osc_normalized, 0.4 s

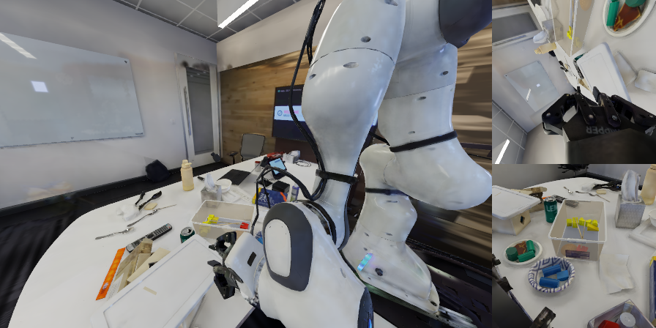R 337 386 266, 88 0 -47, -42 45 -79, 35. Camera 81 547 649, 63 -70 -34, -74 -68 3

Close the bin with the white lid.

[-0.089, 0.173, -0.241, -0.273, -0.246, 0.265, 0.19]
